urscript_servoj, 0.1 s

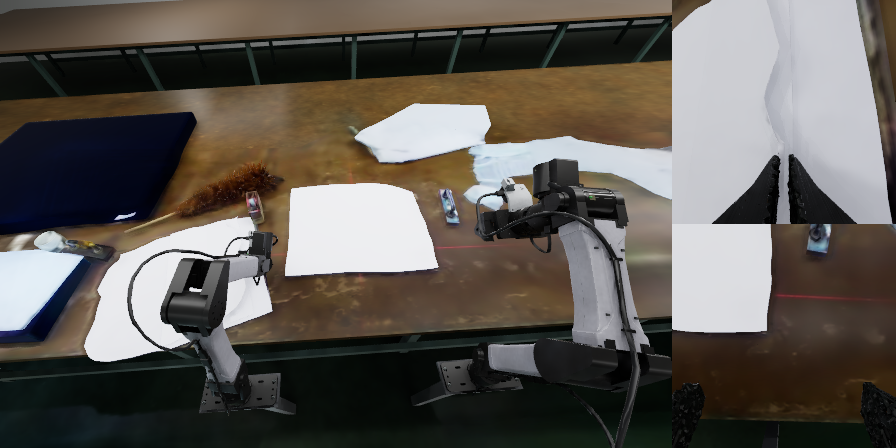R joints -12 77 98 -83 -7 -11, 280 -368 316, 47 2 -88, 1 -100 -2, 94. L joints -9 108 52 -1 -40 1, 412 373 44, 52 56 -65, 20 -82 -54, 8. Camera -97 47 857, 62 -1 -78, -6 -100 -3
servoj([-0.2164, 1.3476, 1.7087, -1.4523, -0.1144, -0.1952]) # right
rq_move(0) # right
servoj([-0.1608, 1.8773, 0.9068, -0.0181, -0.6970, 0.0241]) # left
rq_move(233) # left

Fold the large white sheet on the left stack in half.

servoj([-0.1631, 1.8739, 0.9064, -0.0134, -0.6996, 0.0227]) # left
rq_move(168) # left
